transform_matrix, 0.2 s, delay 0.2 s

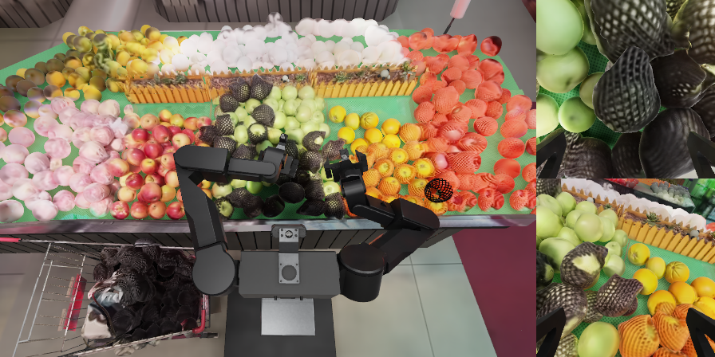R 423 -214 206, 94 3 -33, 13 -95 27, 99. L 413 18 145, 30 -9 -95, -30 -95 0, 99. Camera -136 45 1121, 46 1 -89, 0 -100 -1
right matrix: 0.302 0.126 0.945 0.423 0.297 -0.954 0.032 -0.214 0.906 0.271 -0.326 0.206; gripper: 0.099
left matrix: 0.907 -0.298 0.298 0.413 -0.283 -0.955 -0.093 0.018 0.312 0.000 -0.950 0.145; gripper: 0.099

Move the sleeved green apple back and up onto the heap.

left matrix: 0.901 -0.298 0.314 0.417 -0.283 -0.954 -0.095 0.018 0.328 -0.003 -0.945 0.128
